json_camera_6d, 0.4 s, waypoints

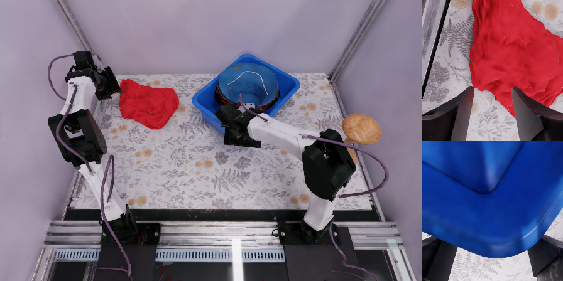R 127 6 887, 23 0 97, 97 9 -23, 81. L -407 -202 968, -1 -17 99, 91 -40 -6, 50. Camera 859, -2 -51 -86
{"right": {"position": [0.127, 0.006, 0.887], "rotation": [0.084, -0.996, -0.016, 0.969, 0.086, -0.232], "gripper": 0.081}, "left": {"position": [-0.407, -0.202, 0.968], "rotation": [-0.405, -0.900, -0.160, 0.914, -0.400, -0.059], "gripper": 0.050}}

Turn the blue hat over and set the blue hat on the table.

{"right": {"position": [0.107, -0.020, 0.860], "rotation": [0.144, -0.988, -0.061, 0.978, 0.151, -0.144], "gripper": 0.080}, "left": {"position": [-0.403, -0.202, 0.848], "rotation": [-0.170, -0.871, -0.462, 0.978, -0.206, 0.028], "gripper": 0.050}}
